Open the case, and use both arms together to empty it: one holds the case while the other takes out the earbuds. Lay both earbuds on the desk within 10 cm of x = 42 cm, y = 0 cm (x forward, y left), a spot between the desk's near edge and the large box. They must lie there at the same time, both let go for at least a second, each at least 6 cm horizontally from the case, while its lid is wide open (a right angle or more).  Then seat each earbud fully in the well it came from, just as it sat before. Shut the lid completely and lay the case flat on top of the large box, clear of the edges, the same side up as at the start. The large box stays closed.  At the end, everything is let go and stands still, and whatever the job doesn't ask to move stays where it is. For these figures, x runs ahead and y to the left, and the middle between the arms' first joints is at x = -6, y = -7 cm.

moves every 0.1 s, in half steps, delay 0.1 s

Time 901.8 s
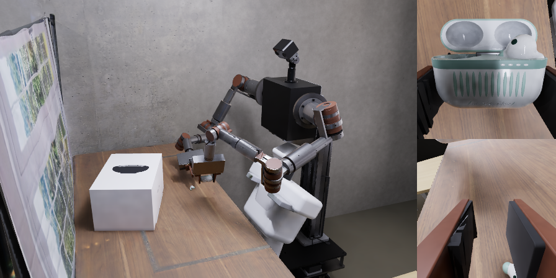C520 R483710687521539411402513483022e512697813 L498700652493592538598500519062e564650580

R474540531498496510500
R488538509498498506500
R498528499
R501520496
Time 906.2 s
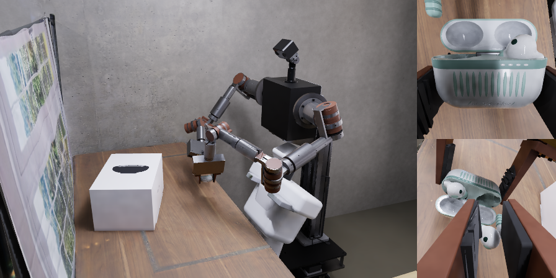C520 R494691664503552415411463474014e506685795 L498700652493592538598500519062e564650580

R503502491
hold
hold
hold
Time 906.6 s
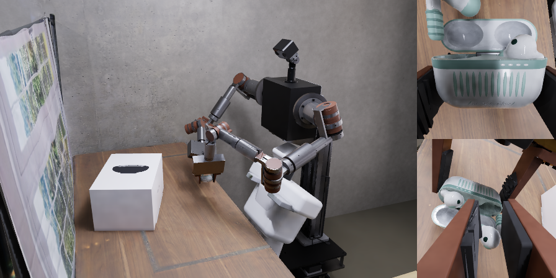C520 R494691662503552415411463474014e507685793 L498700652493592538598500519062e564650580

R501502498502496501500
R501502496504492501500
R501502492501494503500
R502502488
R502504488
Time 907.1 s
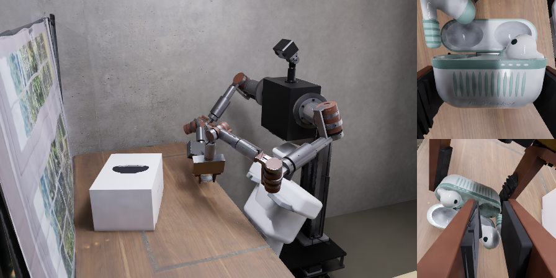C520 R494692661505554416413461470014e506683792 L498700652493592538598500519062e564650580

R502504488
R503506486
R503506486
R499504491496496499500
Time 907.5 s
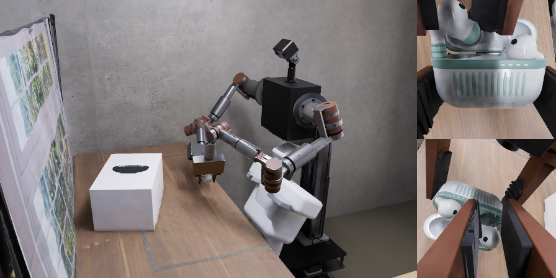C520 R495692658505553416412462470014e507683790 L498701652493592538598500519062e564650580

R498504495491494497500
R497506497489494494500
R499504497488494493500
R501504498485494495500
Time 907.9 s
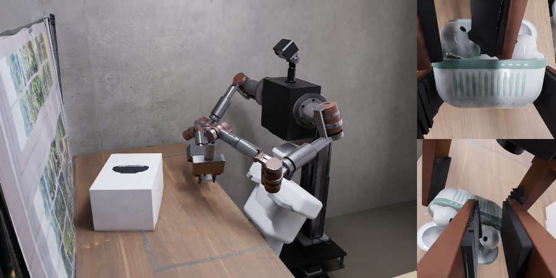C520 R495693657510547412413462469014e509684791 L498700652493592538598500519062e564650580

R501506498485494495500
R501502496489494496500
R504502495491496497500
R503500497494498498500
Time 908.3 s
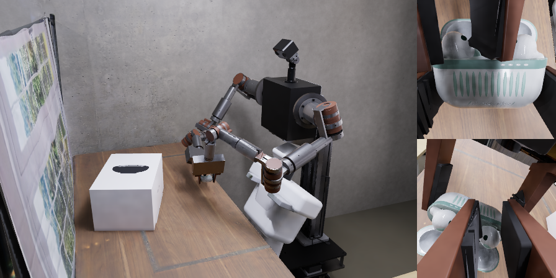C520 R495693656515537409413462470013e511687792 L498700652493592538598500519062e564650580

hold
hold
hold
R500500500500498500514
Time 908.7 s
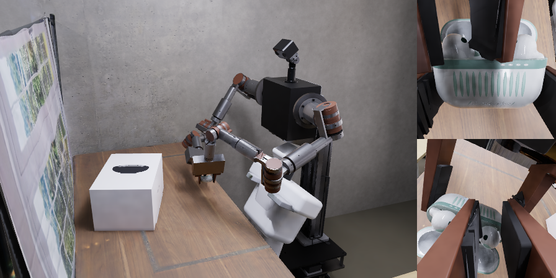C520 R495693656516536408413462470013e512688792 L498701652493592538598500519062e564650580

R500500500500498500507
hold
hold
hold
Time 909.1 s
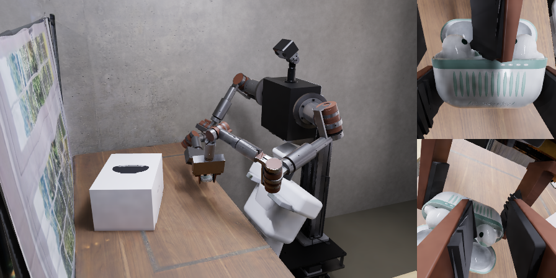C520 R495693656516536408413462470021e512688792 L498701652493592538598500519062e564650580

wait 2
R498498510
R495496519
R492496529
R492494533
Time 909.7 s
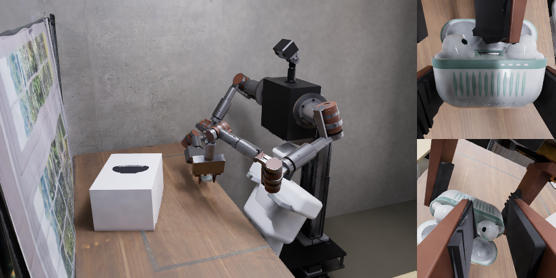C520 R495692658517536408413461469021e511688794 L498701652493592538598500519062e564650580

R493494525
R496496516
R497500508
hold
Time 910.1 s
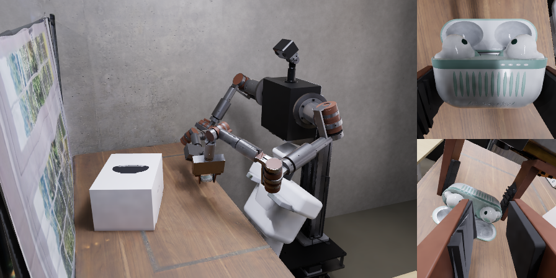C520 R494691663517536408413461469021e510689798 L498701652493592538598500519062e564650580

hold
hold
R504500499503504492500
R506502500504506484500
R506508502504510472500
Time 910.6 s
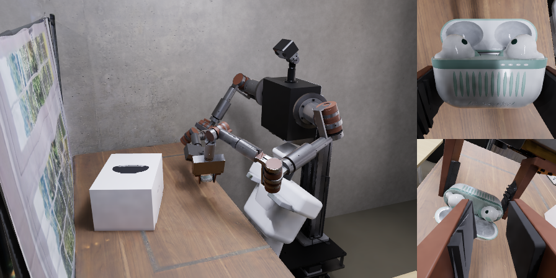C520 R494691663516536408411466471021e510690798 L498701652493592538598500519062e564650580

R505516504506514460500
R504522506505512462500
R504524506502512465500
R505540510496508477500
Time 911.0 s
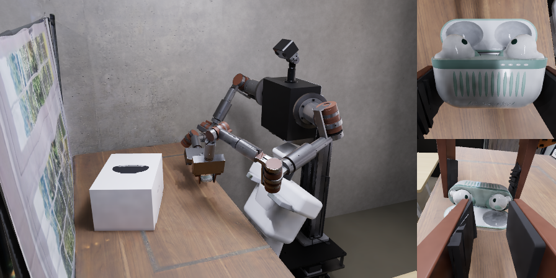C520 R495695664517535408403492479021e514692798 L498701652493592538598500519062e564650580

R508554513490502488500
R510552502492500493500
R510540484495500496500
R508520477
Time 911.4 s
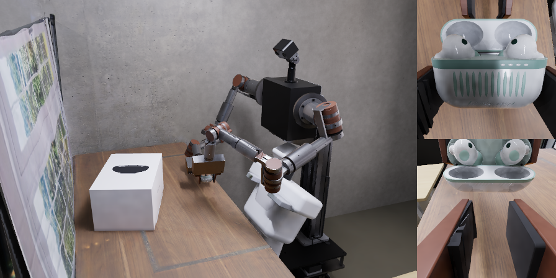C520 R496705665518529406402500481021e520697800 L498701652493592538598500519062e564650580

R509504476
R503492492499500502500
R497482508
R497478508
